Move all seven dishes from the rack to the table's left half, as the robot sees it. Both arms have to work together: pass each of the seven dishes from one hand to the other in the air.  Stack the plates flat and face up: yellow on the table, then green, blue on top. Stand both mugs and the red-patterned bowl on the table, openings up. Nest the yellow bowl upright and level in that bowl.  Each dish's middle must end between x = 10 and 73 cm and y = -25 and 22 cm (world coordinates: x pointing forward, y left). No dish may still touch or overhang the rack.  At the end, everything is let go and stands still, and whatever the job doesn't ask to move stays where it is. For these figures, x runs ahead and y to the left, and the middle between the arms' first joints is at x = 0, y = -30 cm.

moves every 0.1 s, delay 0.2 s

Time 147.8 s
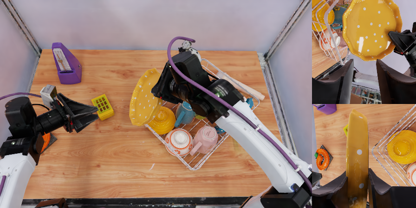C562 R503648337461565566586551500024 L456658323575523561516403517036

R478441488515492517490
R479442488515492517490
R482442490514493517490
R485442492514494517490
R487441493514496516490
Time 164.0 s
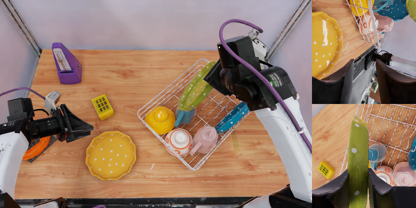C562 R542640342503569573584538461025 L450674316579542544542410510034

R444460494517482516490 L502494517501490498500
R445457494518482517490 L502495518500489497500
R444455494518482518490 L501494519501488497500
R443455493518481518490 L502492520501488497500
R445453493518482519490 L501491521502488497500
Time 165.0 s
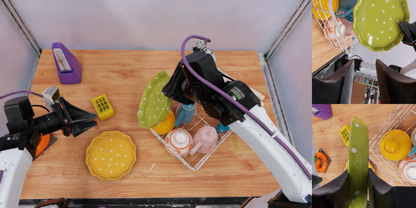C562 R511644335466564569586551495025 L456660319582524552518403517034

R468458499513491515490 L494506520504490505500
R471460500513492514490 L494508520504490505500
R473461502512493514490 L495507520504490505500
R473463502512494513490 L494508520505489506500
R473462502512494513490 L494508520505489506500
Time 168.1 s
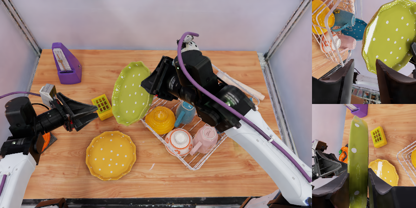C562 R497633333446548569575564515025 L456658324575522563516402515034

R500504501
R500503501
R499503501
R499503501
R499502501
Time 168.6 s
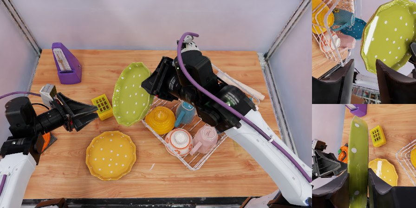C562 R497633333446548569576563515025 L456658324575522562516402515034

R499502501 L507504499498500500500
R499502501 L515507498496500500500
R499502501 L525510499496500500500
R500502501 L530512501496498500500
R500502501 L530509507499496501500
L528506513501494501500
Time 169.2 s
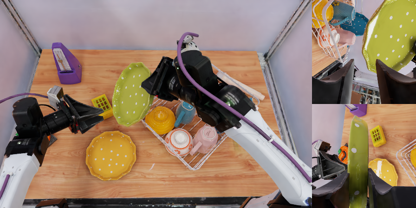C562 R497633333446549569576563515025 L464661322579524557515403520034

L523503517502494501500
L520504520502493501500
L510505518501493501500
L504503515502494501500
L498500511503494501500
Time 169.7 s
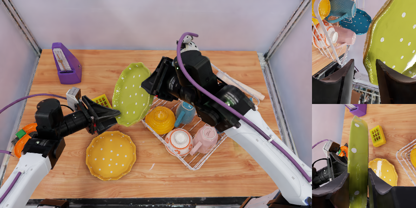C562 R497633333446549569576563515025 L474663323579525556516404521034

L498500509502495501500
L498502508501496501465
L499502507501497501465
L499502505501498501477
R498499499 L500503503501499502486
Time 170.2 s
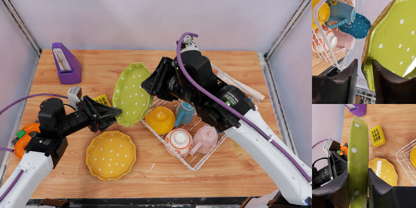C562 R497634334447550569576563514025 L474662325577524559514403521014

R498499499 L500503503501499502486
R498499499 L500503503501499502486
R498504499500500499540 L499494503504500500490
R499509498498500498540 L499486503508500499490
R501516497497500496540 L499478503510501498490
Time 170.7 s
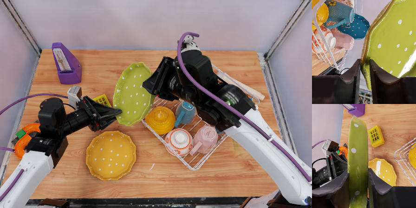C562 R498634334447549569576563514027 L474663326577524559514403521014

R504526494494499492512 L501469501513502496490
R511522490493499491508 L502467501514503496490
R517517486492499491505 L502464501514503495491
R528514482491500489489 L496474497514506500491
R539510477491501488488 L490484494513509504491
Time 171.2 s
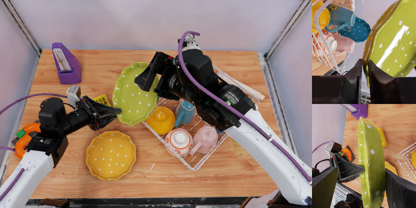C562 R497632334446547570575564515074 L474663327575524562515403520009

R550516476490504487491 L483497490511513509492
R557519478491507486500 L477507487509515513492
R550521482491507487500 L483503488507514510492
R550544484487508483500 L485498485508516509492
R550568488482510478500 L487490483510519507493
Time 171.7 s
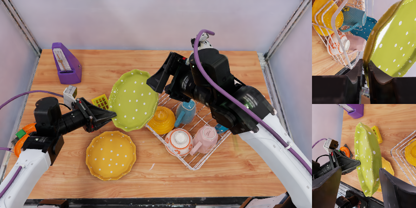C562 R507625330448546572575565512062 L466672326574535558530406518007

R542575491480509477500 L492479486511518502493
R535566491482507479500 L499472489510515497493
R529554490485505481500 L504469489509514494493
R539554490485508481500 L502470489509514494493
R552558490485512480500 L497474489509515496493
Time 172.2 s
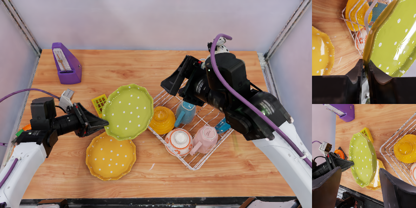C562 R514630330455551573578562505062 L461680322572546551545412516007

R550556489485511481500 L499472492508513494493
R554555488485513481500 L498475491507514495493
R555554487485513481500 L498477489507514495493
R548555487484511482500 L500473491507513493493
R552557487483512481500 L498476491507512493493
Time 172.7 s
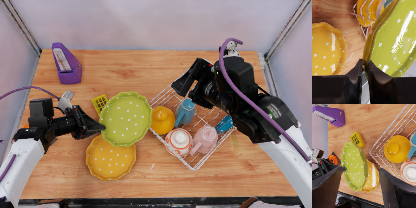C562 R524634331464554576581559496062 L457684320571553546554417511007

R554556486483513481500 L498478491506513494493
R547555485483511482500 L500475493506511492493
R552556484483512482500 L499478493505511493493
R553556483483513482500 L498480492505510494493
R547555483482511483500 L500477494505509493493
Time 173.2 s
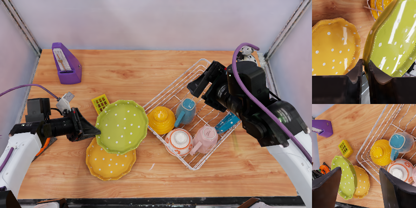C562 R535638332476556579582556486062 L453689318570558541562421506007

R550554484482512483500 L498481494504508494493
R552554483482512483500 L496484494504508496493
R546554482482510484500 L498482495503506494493
R550554481482511483500 L496485495503506496493
R550552481482511484500 L496487495503506497493
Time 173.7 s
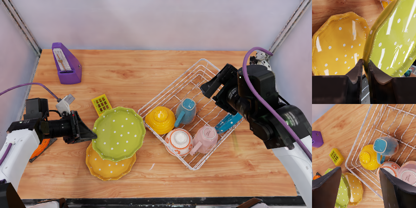C562 R547643333489559580581552473062 L449693315569563535568427499007

R556556481481514483500 L494490494503507499493
R548552481482512484500 L497487496502506496493
R546552480482512485500 L497488496502506497493
R547553481482513485500 L497490496502506498493
R551555481481515484500 L496491496502506499493
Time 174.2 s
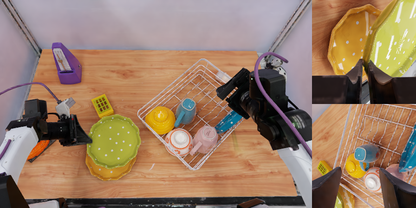C562 R559647333501561579579547462062 L444698313564570531576435492007

R546552481481514485500 L498489497502505497493
R538550480482513485500 L501488497501504496493
R534550480482513485500 L504486498501503494493
R534551480482513485500 L506484499500502493493
R532549479481513486500 L507484499500501492493
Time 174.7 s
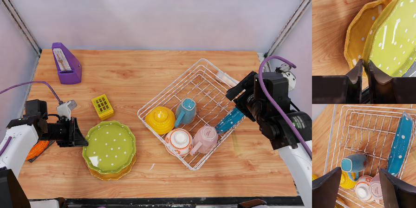C562 R569653334516562577576542451062 L440703312558577528582444484007

R529547479482512488500 L509483499499501492493
R527547479482512488500 L510483499500501492493
R525549479481512488500 L511483500500501492493
R523550479480512487500 L510484500500501492493
R522550479480512487500 L511485500500501492493
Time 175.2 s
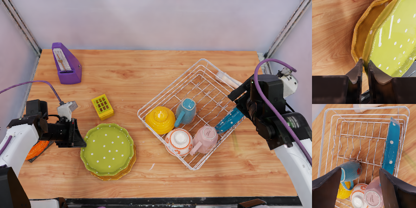C562 R573656335526561575573539443062 L438705312555579527584449482007

R521549478480512487500 L512485500500501492493
R518546476480509488500 L513483500500501491493
R517542475481507488500 L514482499499500490493
R517540474481505489500 L514482500499500489493
R516540473481504489500 L515481500499499489493
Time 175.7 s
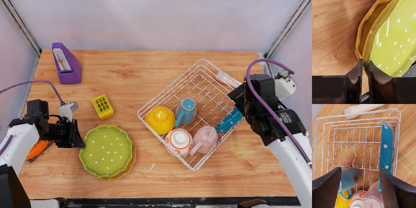C562 R575659337534561572568537436062 L437706312552581526585452480007

R515540473480503490500 L515481500499499489493
R515540473480503490500 L515480501500499489493
R513536474481502491500 L514482501500499489493
R511528476483501492500 L514485499500499489493
R508519479487500494500 L514488497500500490493
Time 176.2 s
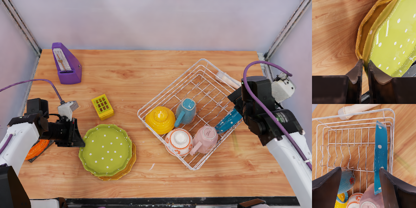C562 R577664335539563567567531433062 L437704313552581526585451481007

R505511483490500496500 L511490498501500491493
R504508487493500497500 L508492500502501494493
R502506490494499498500 L506494501502501496493
R501503494497499499500 L503497501
R500501497
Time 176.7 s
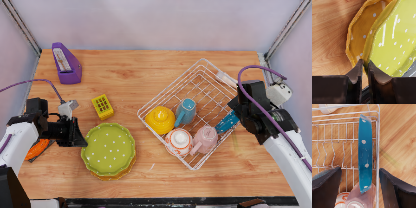C562 R579668331543567561568521429062 L440702312559577525581444481007

hold
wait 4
R499499501
R499498501
R499498501
R499497502
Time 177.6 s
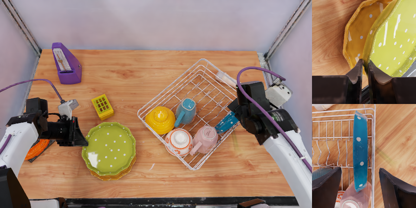C562 R579669330543568559568518429062 L441701312560576526580444481007

R499498502
R499498502
R499499502
hold
hold
hold
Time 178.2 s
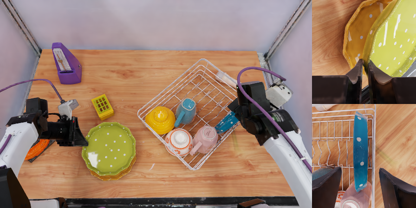C562 R579669330543568560568519430062 L441701312560576526580444481007

hold
hold
R501509503 L499507497495500499493
R503517507 L500513494491501497493
R505528512 L500523492488501496493
R507533516499499500500 L501531489486501496493
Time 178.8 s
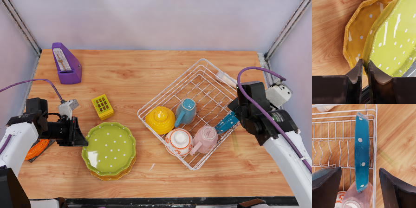C562 R579670330542568560569519430062 L441702312560576525580444480007

R507532519 L501531489489500496493
R508531520 L501528491493500497493
R505520516 L501527492496499498493
R503510511 L502527490496499498493
R502502508501500500460 L499525490496500500493
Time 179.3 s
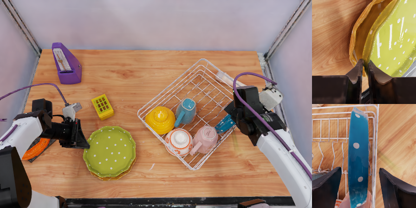C562 R581682334542569559570518431062 L441710312561577518579441484007

R503502505500500500460 L496522491496500502493
R503503503499500500460 L493520491496500504493
R503503503500501500475 L491520490496500506493
R502502504500501501476 L491520488495500506519
R502502504500501501476 L491521487494500507519
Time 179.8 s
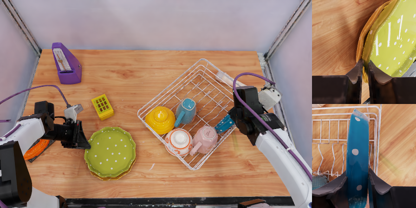C562 R581682335541568560571518431025 L440714313561577519579442482007

R502502504500501501476 L491520486494499507517
R501502504 L486524487494500510500
R502486506504501501490 L480517489494500511500
R503471508507502501490 L474509491493500511500
R505452508509502501490 L472496493493498508500
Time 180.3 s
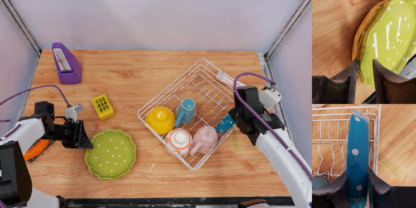C562 R581682335541568560570518431024 L442713313564575519577439482024

R506434509512502501490 L471485495494497505500
R506419508514502501490 L484479492493494499510
R505426510516502500490 L492488486492496499510
R503427508516501501490 L502484486492495495508
R497427507516497503490 L504485489493494495500
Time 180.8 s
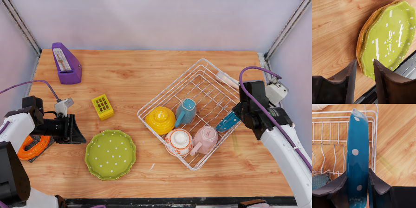C562 R583673335542569559570516431024 L436705316565573523576437487033

R494419507517494505490 L504485492493493495500
R493429508517494505490 L501493493494494498500
R488429509518491507490 L501494493494494498500
R482427510518488508490 L501494494493493498500
R478424507516486508490 L502492496494492497500
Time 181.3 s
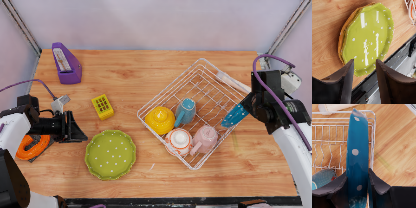C562 R583660335537569562573520434024 L439697315571566525569429491034

R475424504515484508490 L503490497494492497500
R467437503513484508490 L503489498494491496500
R460450502510482508490 L504490499494491496500
R453461501509483508490 L504490500494491496500
R447464501509482509490 L505490501495491496500
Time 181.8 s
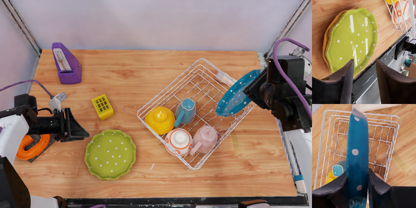C562 R575643336521566572580532448024 L442690316575559530563422496034

R444465501511483510490 L505491502495491496500
R445464502512485511490 L506491503496491496500
R446464504513487512490 L505493504496491496500
R445464505514489513490 L506494504496491495500
R444463506514489514490 L507496504496491495500
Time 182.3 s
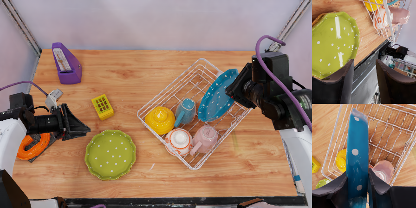C562 R556643334499569572588535467024 L446680317578550537553415503034

R444461508516490515490 L508497504495490495500
R443460510516490516490 L508498505495490495500
R442459511516490516490 L508497507495489495500
R441459510516490517490 L507497508496489494500
R441458510516489517490 L507497510496489494500
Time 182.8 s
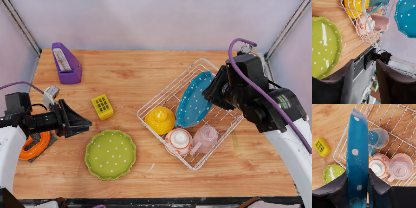C562 R539644332485569571589540480024 L450671319580540544542409506034

R441455509516489518490 L506496511496488494500
R440453509516489519490 L506496513496488494500
R439452508516489520490 L506495513497487494500
R440450507516489520490 L505496515497487494500
R452447507516492520490 L502501514497489496500
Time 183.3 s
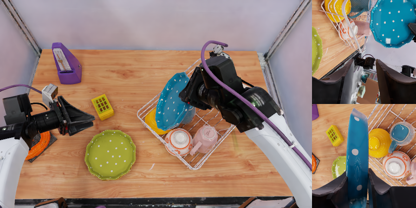C562 R521647332471568568589545493024 L454663319581530550529405510034

R457445507515493520490 L500504515497489497500
R460443507515494519490 L498508515497490499500
R461443507515494519490 L499510514497490500500
R462444506515494519490 L498510514498490501500
R465445504514495518490 L497511514499490501500
